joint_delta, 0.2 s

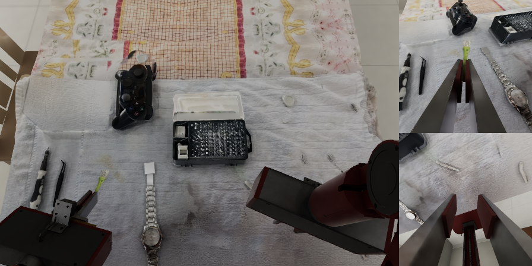R joints 133 -108 -86 -92 -22 134 18, 412 -202 126, 0 1 -100, -40 -92 0, 29. L joints -67 -123 132 -123 43 69 3, 451 149 85, 72 -19 -66, -25 -97 1, 3. Camera 363 -60 624, 38 1 -92, 0 -100 -1

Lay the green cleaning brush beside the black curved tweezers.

R469587506445568527359501 L508468430546573422413497
